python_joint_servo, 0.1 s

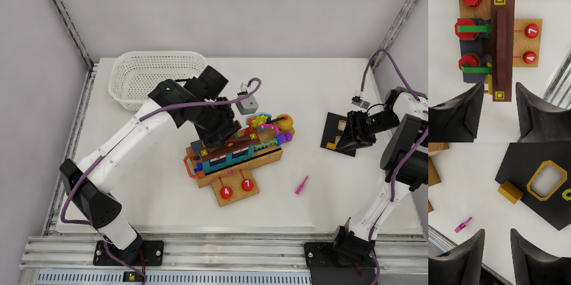R joints -24 114 85 -65 -35 -27, 330 -357 68, 16 55 -82, 9 -84 -54, 35. L joints -43 92 101 -68 12 22, 249 45 247, 22 -50 -84, -93 -37 -2, 41. Camera -182 46 958, 50 1 -86, 1 -100 -1
right.servo_j([-0.419, 1.998, 1.489, -1.141, -0.609, -0.480])
right.gripper.move(0.035)
left.servo_j([-0.758, 1.614, 1.770, -1.195, 0.205, 0.392])
left.gripper.move(0.041)

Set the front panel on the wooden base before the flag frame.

right.servo_j([-0.416, 2.003, 1.519, -1.120, -0.522, 0.015])
